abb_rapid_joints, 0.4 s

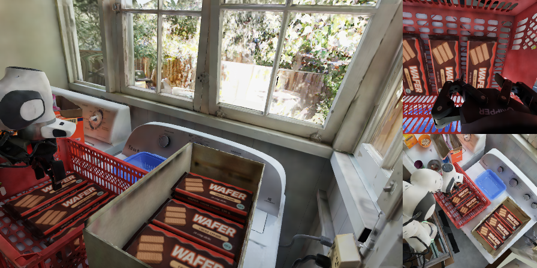R joints 19 10 18 -152 -11 163 31, 317 270 53, -2 1 -100, -27 96 2, 88. Camera 240 -392 482, 70 60 -38, 68 -73 11
MoveAbsJ [19.1,10.5,18.2,-152.5,-10.8,162.9,30.9], vmax, fine, tool0;
g_MoveTo 87.7;

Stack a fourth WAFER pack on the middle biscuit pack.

MoveAbsJ [21.9,13.8,14.9,-150.2,-15.5,164.0,35.5], vmax, fine, tool0;
g_MoveTo 88.4;
